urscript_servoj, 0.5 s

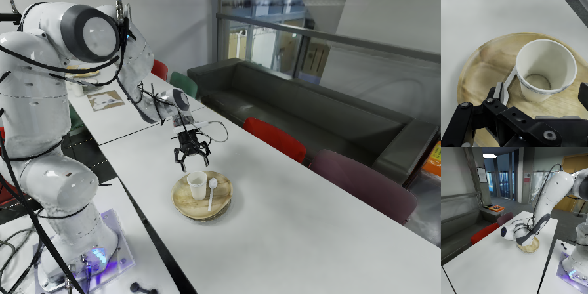R joints 27 17 -4 -130 -38 109 -26, 416 22 132, -17 -74 -65, -97 24 -2, 87. Camera 100 -527 747, 49 62 -62, 80 -61 2
servoj([0.4698, 0.2945, -0.0641, -2.2730, -0.6695, 1.9066, -0.4610])
rq_move(1)

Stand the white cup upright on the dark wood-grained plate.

servoj([0.4938, 0.2227, -0.0388, -2.2194, -0.6010, 1.7646, -0.5137])
